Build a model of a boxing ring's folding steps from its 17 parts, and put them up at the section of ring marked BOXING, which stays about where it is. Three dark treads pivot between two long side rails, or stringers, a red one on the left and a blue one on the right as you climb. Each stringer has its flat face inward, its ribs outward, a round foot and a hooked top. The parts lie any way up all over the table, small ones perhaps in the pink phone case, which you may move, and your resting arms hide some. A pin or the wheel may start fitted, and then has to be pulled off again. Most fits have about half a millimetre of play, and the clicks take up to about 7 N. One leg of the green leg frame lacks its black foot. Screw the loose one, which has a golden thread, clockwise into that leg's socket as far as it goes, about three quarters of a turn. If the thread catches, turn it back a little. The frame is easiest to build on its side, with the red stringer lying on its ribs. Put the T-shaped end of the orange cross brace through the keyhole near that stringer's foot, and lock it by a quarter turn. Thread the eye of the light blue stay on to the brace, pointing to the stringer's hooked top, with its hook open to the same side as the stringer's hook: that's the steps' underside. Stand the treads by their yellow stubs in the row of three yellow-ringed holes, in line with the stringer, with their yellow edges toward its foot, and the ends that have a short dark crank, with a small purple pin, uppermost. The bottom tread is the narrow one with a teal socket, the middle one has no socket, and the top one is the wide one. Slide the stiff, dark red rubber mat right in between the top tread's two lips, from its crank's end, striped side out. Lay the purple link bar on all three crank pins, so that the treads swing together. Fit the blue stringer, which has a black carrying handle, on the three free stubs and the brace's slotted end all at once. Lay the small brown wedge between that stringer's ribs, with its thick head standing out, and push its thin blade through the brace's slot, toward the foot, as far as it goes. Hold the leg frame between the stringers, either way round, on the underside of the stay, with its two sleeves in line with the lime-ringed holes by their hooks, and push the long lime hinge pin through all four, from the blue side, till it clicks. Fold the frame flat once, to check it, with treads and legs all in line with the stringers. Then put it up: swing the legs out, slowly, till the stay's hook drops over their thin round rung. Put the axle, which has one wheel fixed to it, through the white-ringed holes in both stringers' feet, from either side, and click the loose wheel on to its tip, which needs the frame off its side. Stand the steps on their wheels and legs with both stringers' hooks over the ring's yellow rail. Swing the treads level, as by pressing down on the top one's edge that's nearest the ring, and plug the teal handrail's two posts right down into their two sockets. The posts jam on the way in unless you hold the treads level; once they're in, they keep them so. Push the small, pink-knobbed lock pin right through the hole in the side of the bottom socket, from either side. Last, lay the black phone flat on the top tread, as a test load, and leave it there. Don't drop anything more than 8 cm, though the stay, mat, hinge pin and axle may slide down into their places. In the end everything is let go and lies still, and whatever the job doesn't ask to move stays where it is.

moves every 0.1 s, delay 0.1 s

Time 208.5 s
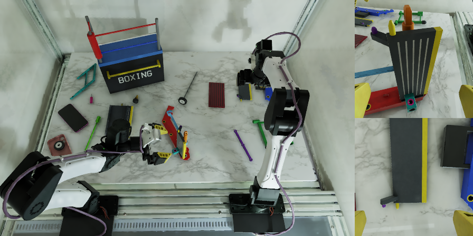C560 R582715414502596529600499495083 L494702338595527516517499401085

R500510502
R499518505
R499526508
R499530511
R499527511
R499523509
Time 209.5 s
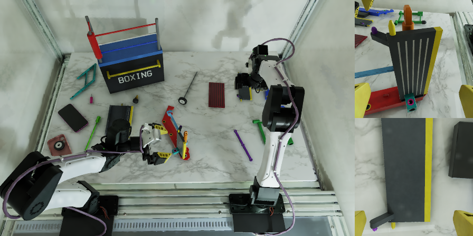C560 R582725417502596527600499495083 L494702338595527516517499401085

R499521506
R499520505
R499518505
R499517505
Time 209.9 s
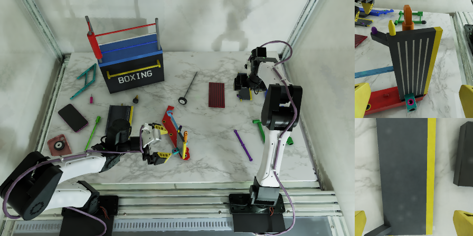C560 R582730419502596527600499495083 L494702338595527516517499401085

R499515504
R499515504
R499515504
R499515503
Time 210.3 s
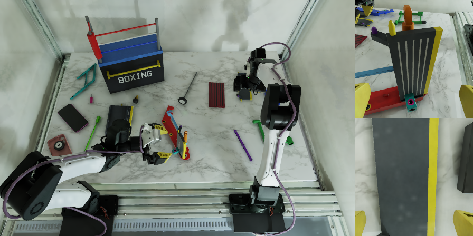C560 R582732420502596528600499495083 L494702338595527516517499401085

R498513502
R498511501
R499509501
R499509501
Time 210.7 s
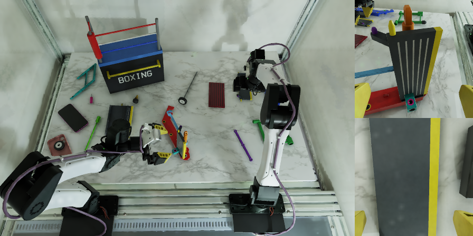C560 R582733420502596528600499495083 L494702338595527516517499401085

R498509500
R499509500
R499508500
R499504501
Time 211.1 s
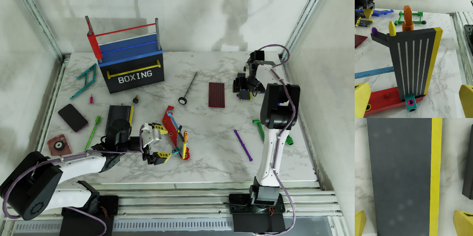C560 R582735420502596528600499495083 L494702338595527516517499401085

R499501502
hold
hold
hold
